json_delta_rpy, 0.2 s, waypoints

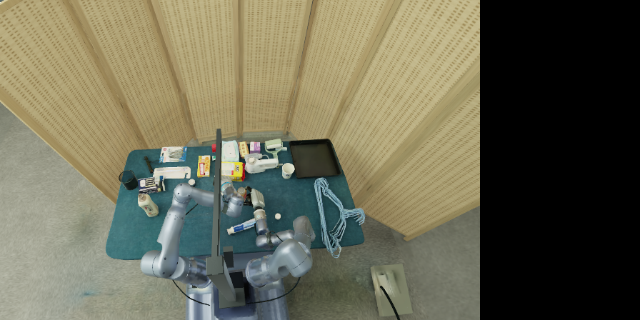R 423 -51 87, 36 91 -21, 93 -37 -1, 50, tips -12 90 133, -20 134 150, -25 79 87, -35 84 69, -49 88 54. L 407 34 190, -7 4 -100, 97 22 -6, 38, tips -13 83 134, -2 116 159, 12 71 99, 28 78 86, 43 81 74. Camera -168 -49 1384, 54 0 -84, -3 -100 -2

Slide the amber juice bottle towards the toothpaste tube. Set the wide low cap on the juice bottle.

{"right": {"position": {"x": -0.4, "y": 7.3, "z": -6.1}, "rotation": {"roll": 0.2, "pitch": -0.5, "yaw": 0.9}, "grip": 0.00, "thumb": {"thumb_x": -0.1, "thumb_y": -0.6, "thumb_z": 0.8}, "ring": {"ring_x": 0.0, "ring_y": 0.0, "ring_z": -0.1}}, "left": {"position": {"x": 7.2, "y": -46.5, "z": 15.1}, "rotation": {"roll": 0.5, "pitch": -3.0, "yaw": 2.9}, "grip": 0.35, "thumb": {"thumb_x": 0.0, "thumb_y": 0.0, "thumb_z": 0.1}}}
